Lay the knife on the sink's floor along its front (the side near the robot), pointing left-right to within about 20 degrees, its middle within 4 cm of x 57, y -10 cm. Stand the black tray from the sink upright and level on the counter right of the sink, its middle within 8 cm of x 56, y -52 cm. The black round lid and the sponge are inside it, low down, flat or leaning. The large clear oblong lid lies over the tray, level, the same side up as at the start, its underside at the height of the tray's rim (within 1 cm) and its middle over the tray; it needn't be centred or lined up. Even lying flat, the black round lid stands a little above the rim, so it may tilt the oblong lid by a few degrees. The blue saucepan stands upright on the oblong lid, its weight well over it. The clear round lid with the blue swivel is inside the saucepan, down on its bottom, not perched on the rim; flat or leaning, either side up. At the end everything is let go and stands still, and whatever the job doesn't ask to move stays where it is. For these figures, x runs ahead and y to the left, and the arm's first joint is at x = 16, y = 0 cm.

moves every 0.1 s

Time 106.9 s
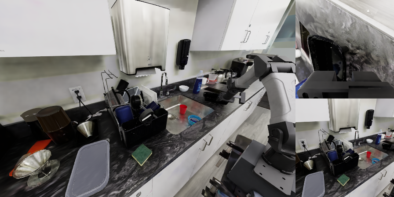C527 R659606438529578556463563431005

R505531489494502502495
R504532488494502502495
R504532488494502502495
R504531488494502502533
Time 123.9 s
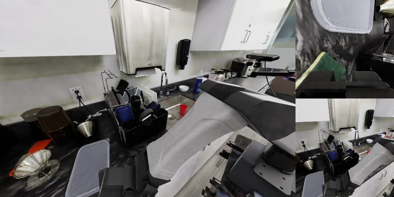C527 R487612311463569562477429566019

R495465486484486494540
R497473484482484493540
R497478484481483492527
R498478485481482493515
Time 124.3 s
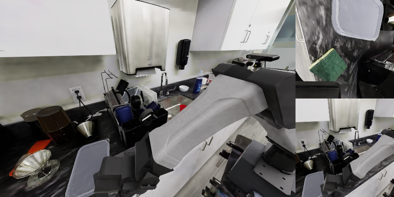C527 R488608306464581546459442570074

R496476486480482494500
R495472486480482496500
R495471485479482496500
R493470484479482498500
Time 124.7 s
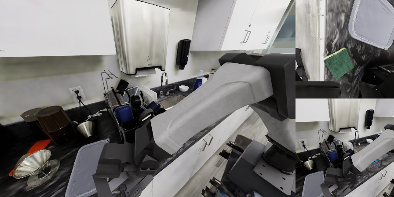C527 R489605302468591525441460571074

R492470484480482500500
R493469484480483501500
R494471487484486502500
R493473490487490503500
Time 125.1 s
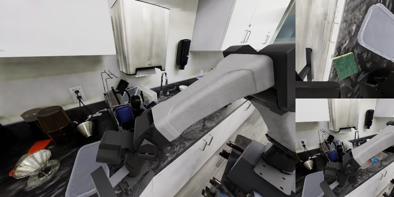C527 R489603298470595507430473566074

R494475495490494504500
R495476498493497504500
R495477501495499504500
R495476502496500504500
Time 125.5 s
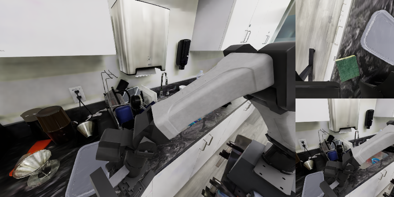C527 R489603296471596501427477564074

R495476503496500505500
R496477503496501504500
R497480503497501504500
R498488502
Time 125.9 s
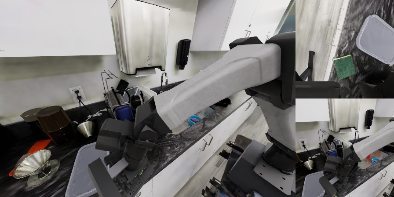C527 R487597297467594499428476565074

R500497500
R501503499
R502504500
R502503500
R502503500
R502503500
R502503500
R502503500
R502503501
R502503500
R502503501
R502503501
R502503501
R502503501
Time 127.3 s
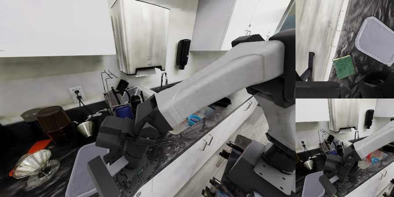C527 R487596297466594498428476565074

R501502500
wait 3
R500501501500499500500
R501501501499498500500
R502502502498495500500
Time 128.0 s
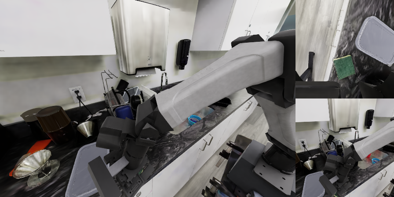C527 R488597297467594498428476565074

R503501504496492501500
R503499505494488503500
R502495505492485505500
R500490502492484507500
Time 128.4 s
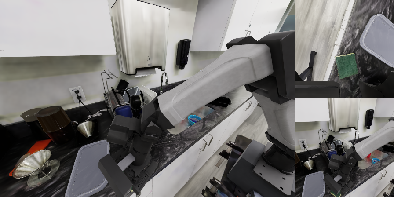C527 R490601300467594490423479560074

R497488500492484508500
R496491497493485508500
R495496496494486507500
R495501495495489505500
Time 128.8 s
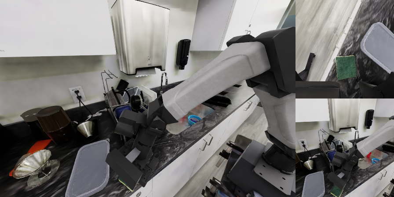C527 R490601300463591480417478552074

R493504494496491504500
R491510492497494503500
R491518492498495502500
R494528492499497499500
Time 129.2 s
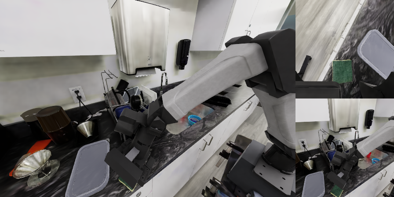C527 R486601300458588476417474549074

R498537492499497497500
R500538492499498496500
R500533493499498497500
R500526494
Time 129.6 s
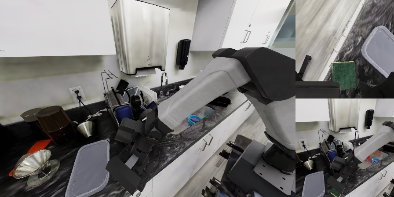C527 R485610300460588476416475549074

R501522494
R502517494
R502514494
R502513494
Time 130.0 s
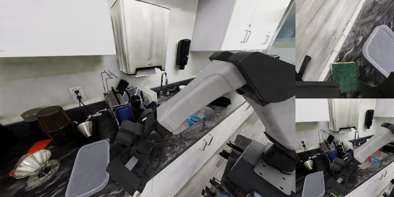C527 R485611300460588476416475549074

R502513494
R501513495
R499513496
R495510499
R489504500
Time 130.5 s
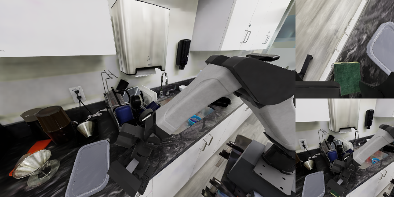C527 R486615299462589476416477549074

R485500501
R484499501499498500500
R488502502497498497500
R491505502496498495500
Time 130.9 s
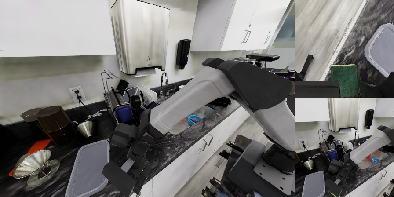C527 R483615299465590474414481548074

R492507503495499493500
R492507503494499492500
R491506502494499493500
R491505501493499494500
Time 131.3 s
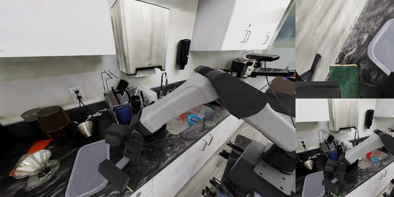C527 R483617300476592470413493549074

R491504501494499496500
R492504501495499497500
R494504501496499498500
R494504500497500498500
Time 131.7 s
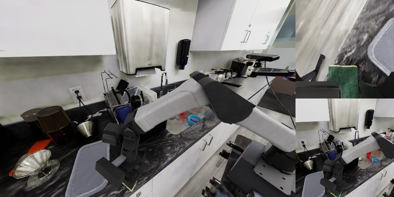C527 R482617300480592466413500549074

R495503501497500498500
R495503501497500499500
R496503502
R497503502
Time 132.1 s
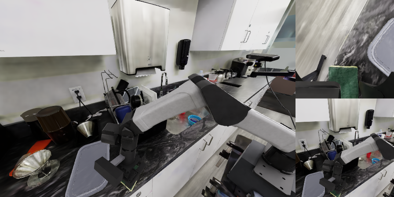C527 R482617300482591464413502549074

R497503502
R497503502
R498503502499500500486
R499501501500500500486
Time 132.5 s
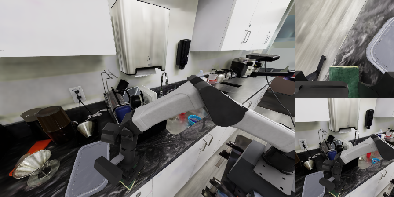C527 R481618300482591463413502549063

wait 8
R501499499
R501497498
R503491495
R505485492
R509475488
R512465485
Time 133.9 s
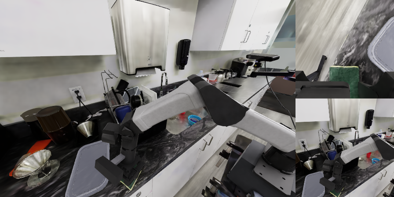C527 R483618300483591463413504549062

R515458484501502501500
R513453485501504503500
R520454495502509504500
R527459506503514504500
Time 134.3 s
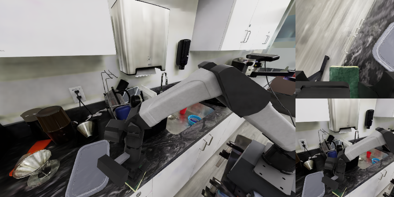C527 R489610297481591463414503552062

R528467509503514502500
R531473513503516501500
R534476519503519502500
R538476524503521501500
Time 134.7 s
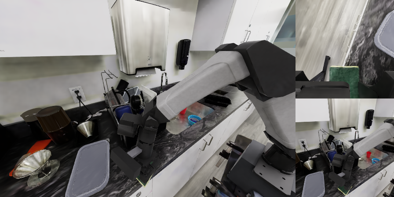C527 R499606299477592468422502562062

R538475526503522502500
R537474525503522503500
R538476523503521502500
R538478523503522502500
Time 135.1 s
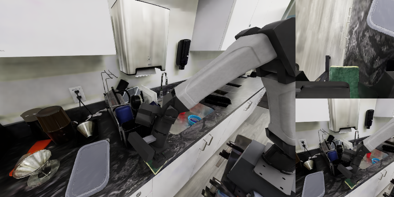C527 R510601307470592476435499576062

R538480525503522503500
R538482524503521502500
R539483525503522502500
R538484525503522503500
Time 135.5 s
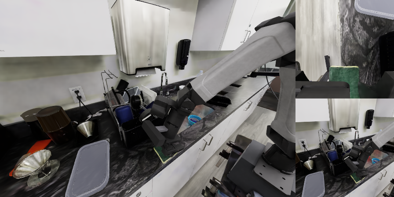C527 R521598314465592484451497587062

R538485524503521503500
R538485525503521503500
R538487526503521503500
R537488525503520503500
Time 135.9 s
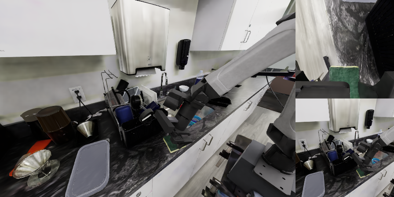C527 R532596322462592493469495595062

R537489525503520503500
R538490525503521503500
R536491525503520503500
R537492525503520503500
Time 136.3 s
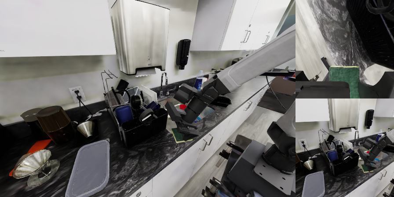C527 R543594331459591502488492599062

R538493526503520503500
R536493524503519502500
R536494524503519502500
R536494524504519503500
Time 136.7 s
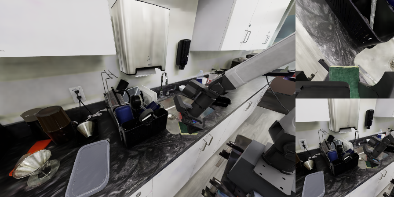C527 R553593340460591512508490599062

R536495523503519503500
R537495523503519503500
R537495524503519503500
R535495522503518503500
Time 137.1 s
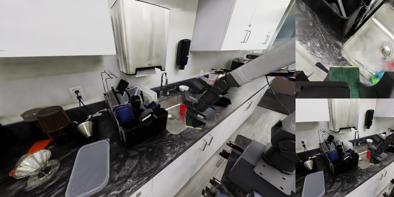C527 R564592350461590522528489595062

R534495522504518503500
R535495522504518503500
R534496520503517502500
R535496520503518503500
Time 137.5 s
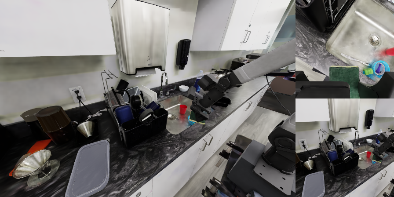C527 R574591359465588531545487588062

R534496521504518503500
R533496521504518503500
R532497520503518503500
R533497522502518503500
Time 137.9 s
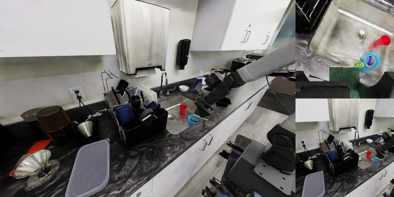C527 R585590367470586541561485578062

R531497522502518503500
R530494526503518504500
R529491530505519504500
R528492529505518504500
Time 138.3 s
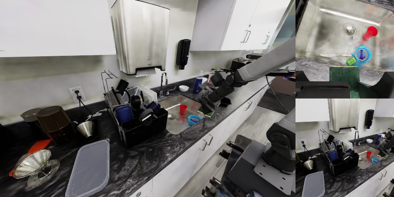C527 R596591376476585547575485565062

R529492528505518504500
R532493527504519504500
R531493526504519503500
R531492528505519503500
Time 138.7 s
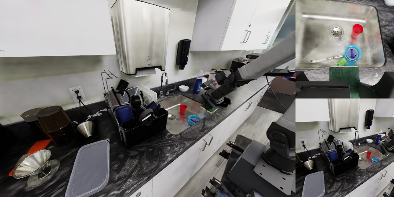C527 R605590385482583553585486550062

R531492528505520503500
R532492527505520503500
R533492527505520503500
R534493528505521503500
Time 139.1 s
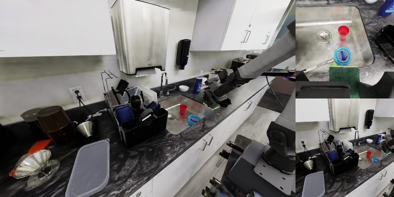C527 R615590394490580559593486534062

R533493526505520503500
R534493526505520503500
R535493527505521503500
R533493526506520503500
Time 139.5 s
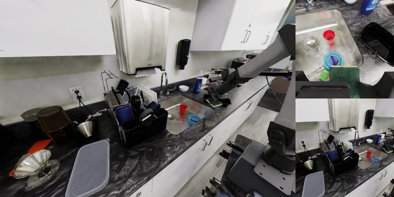C527 R626590403500578563598488515062

R534493526506521502500
R535494526506521503500
R534494526506521503500
R536494525506521503500
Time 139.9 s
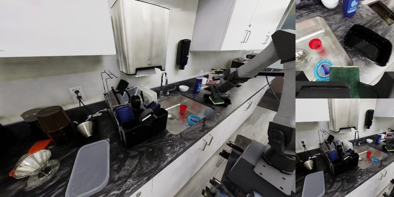C527 R636590412510575565599489497062

R537495526506522502500
R535495525506521502500
R536496524507521502500
R537496525507521502500
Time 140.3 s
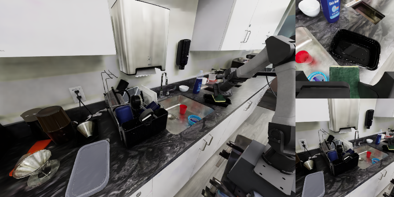C527 R647591421521573565597491479062

R536496523507521502500
R536496523507521502500
R534497521507520502500
R531497519506519502500
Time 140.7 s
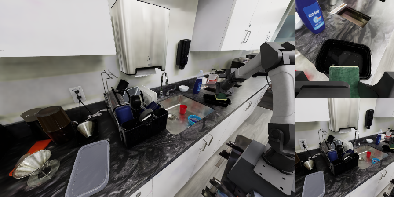C527 R657591430532569565592494461062

R525498512505516502500
R521497509504514502500
R518497508504512502500
R517496508504510501500
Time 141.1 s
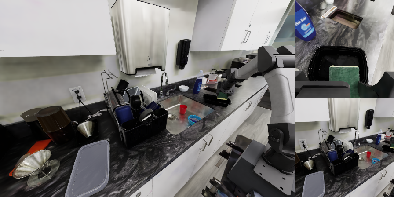C527 R663592434538567563587496452062

R514496506503509501500
R512497504502508501500
R511497504503508501500
R512497504503508501500
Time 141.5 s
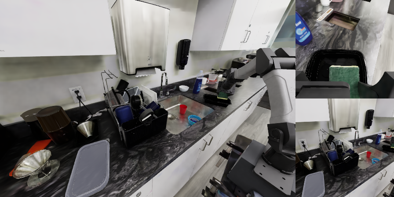C527 R665592436541566562585497447062

R511497503503507501500
R510497502502507501500
R509497501502506501500
R507496501502505501500
